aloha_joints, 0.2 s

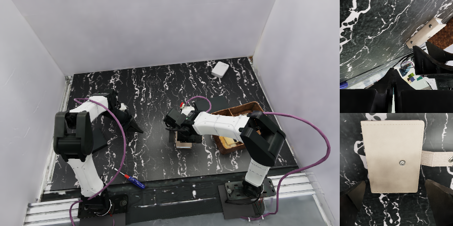R joints 50 100 64 -40 19 55, 242 -64 44, 39 -4 -92, -12 -99 -1, 90. L joints -8 112 75 -54 40 -36, 302 139 71, -10 -65 -75, 51 -69 52, 0. Camera -143 26 891, 54 -4 -84, -10 -99 -2
[-0.144, 1.959, 1.314, -0.938, 0.694, -0.627, 0.00, 0.868, 1.738, 1.112, -0.704, 0.324, 0.956, 0.99]

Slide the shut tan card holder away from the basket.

[-0.144, 1.959, 1.314, -0.938, 0.694, -0.627, 0.00, 0.873, 1.775, 1.115, -0.706, 0.330, 0.969, 1.00]
